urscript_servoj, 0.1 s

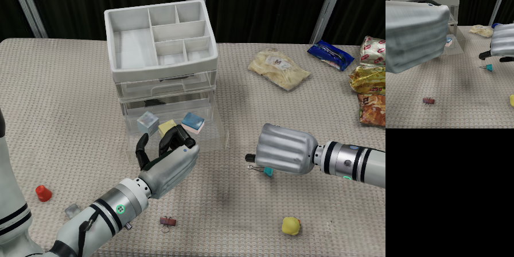R joints 47 -80 -5 -72 -116 52 -23, 393 -157 51, 14 -1 -99, 12 99 1, 51, tips -25 97 120, -41 138 139, -36 84 80, -50 86 65, -64 81 48. L joints -68 -105 16 -111 51 97 146, 374 76 154, 86 37 -35, 34 -93 -15, 42, tips -3 94 122, 16 129 147, 18 85 84, 34 85 74, 52 85 66. Camera 2 -1 712, 57 2 -82, 5 -100 1
servoj([0.8269, -1.3996, -0.0813, -1.2515, -2.0176, 0.9137, -0.3999]) # right
rq_move(131) # right
set_thumb([-0.025, 0.097, 0.120]) # right
set_index([-0.041, 0.138, 0.139]) # right
set_middle([-0.036, 0.084, 0.080]) # right
set_ring([-0.050, 0.086, 0.065]) # right
set_little([-0.064, 0.081, 0.048]) # right
servoj([-1.1918, -1.8356, 0.2842, -1.9334, 0.8916, 1.6979, 2.5491]) # left
rq_move(151) # left
set_thumb([-0.003, 0.094, 0.122]) # left
set_index([0.016, 0.129, 0.147]) # left
set_middle([0.018, 0.085, 0.084]) # left
set_ring([0.034, 0.085, 0.074]) # left
set_little([0.052, 0.085, 0.066]) # left

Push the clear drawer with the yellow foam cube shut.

rq_move(115) # right
set_thumb([-0.025, 0.097, 0.119]) # right
set_index([-0.041, 0.137, 0.139]) # right
servoj([-1.2208, -1.8868, 0.3905, -1.9096, 0.9099, 1.7257, 2.7168]) # left
rq_move(133) # left
